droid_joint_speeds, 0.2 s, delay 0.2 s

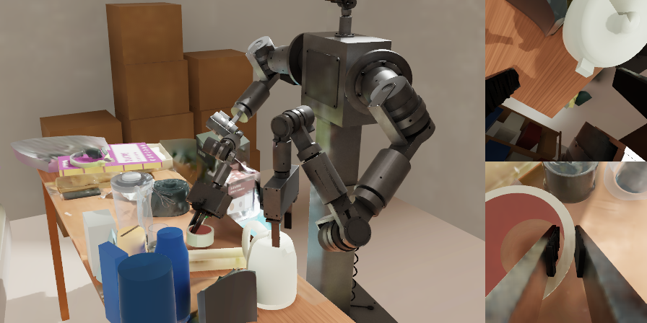R joints 145 -96 -144 -50 11 65 39, 544 69 53, 60 28 -75, 42 -91 0, 14. L joints 39 51 -69 -111 -66 143 -17, 416 543 253, -3 -1 -100, -67 -74 3, 96. Camera 941 1677 911, -32 -88 -34, -94 34 0

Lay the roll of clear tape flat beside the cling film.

[-0.03, 0.04, 0.05, 0.15, 0.18, -0.20, -0.06, 1.00, 0.00, 0.00, 0.00, 0.00, 0.00, 0.00, 0.00, 0.00]
